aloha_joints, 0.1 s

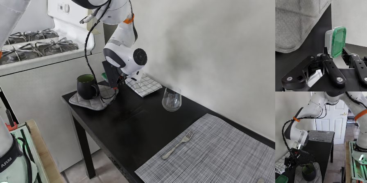R joints -20 43 40 -117 70 155 -49, 563 310 62, 11 79 -60, 9 60 80, 32. Camera 109 -438 507, 54 65 -54, 77 -64 0
[-0.346, 0.755, 0.705, -2.046, 1.219, 2.703, -0.851, 0.38]

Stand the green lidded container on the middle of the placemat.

[-0.330, 0.777, 0.702, -2.027, 1.217, 2.715, -0.850, 0.38]
